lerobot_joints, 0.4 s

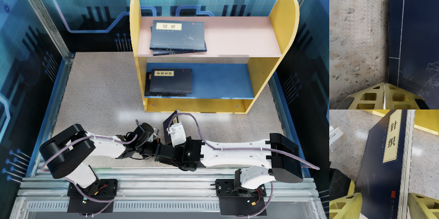R joints 79 82 55 -48 39 56, 155 -51 120, 65 7 -75, 26 -96 14, 46. L joints -51 90 26 14 22 -65, 153 11 11, 7 -69 -72, 6 -71 70, 0. Camera -167 -3 945, 50 1 -86, 0 -100 -1
{"right_j1.pos": 79.3, "right_j2.pos": 82.0, "right_j3.pos": 54.7, "right_j4.pos": -48.4, "right_j5.pos": 39.0, "right_j6.pos": 56.2, "right_grip.pos": 50, "left_j1.pos": -51.2, "left_j2.pos": 89.5, "left_j3.pos": 25.6, "left_j4.pos": 13.9, "left_j5.pos": 22.2, "left_j6.pos": -65.0, "left_grip.pos": 0}

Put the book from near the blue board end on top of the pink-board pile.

{"right_j1.pos": 82.1, "right_j2.pos": 90.1, "right_j3.pos": 62.6, "right_j4.pos": -53.8, "right_j5.pos": 37.3, "right_j6.pos": 59.8, "right_grip.pos": 49, "left_j1.pos": -51.6, "left_j2.pos": 90.0, "left_j3.pos": 25.3, "left_j4.pos": 13.1, "left_j5.pos": 21.6, "left_j6.pos": -64.9, "left_grip.pos": 0}
